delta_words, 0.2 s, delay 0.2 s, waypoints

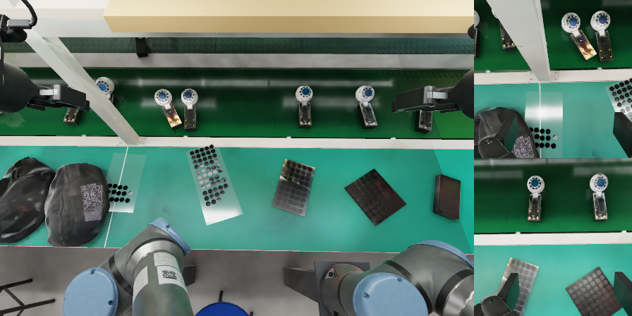R 340 364 267, -1 89 45, 100 2 -1, 88. L -359 387 293, 1 91 41, 100 0 -2, 88. Camera 758, -1 91 41, 100 1 0

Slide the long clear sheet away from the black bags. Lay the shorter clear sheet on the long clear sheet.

R left 91 down 79 near 39 tipnear 4 ccw 5 tipright 1 close 56 L right 5 down 131 near 16 tipnear 10 cw 1 tipleft 1 close 56
